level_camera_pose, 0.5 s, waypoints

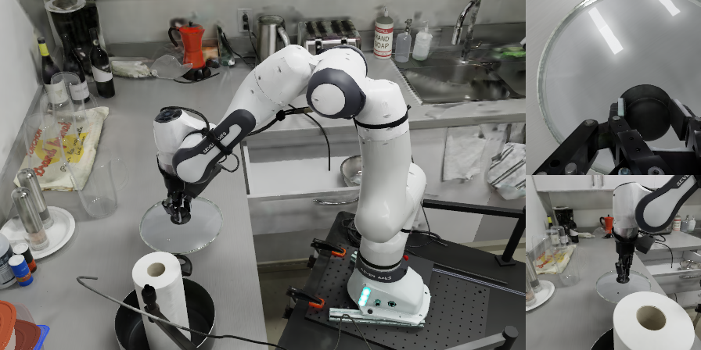R -234 1043 1079, 1 100 0, -48 0 -88, 46. Camera 1165, 0 64 77, 100 0 0
R442761520501600500452500412046

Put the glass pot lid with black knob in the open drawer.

R472759559500600500429500429006
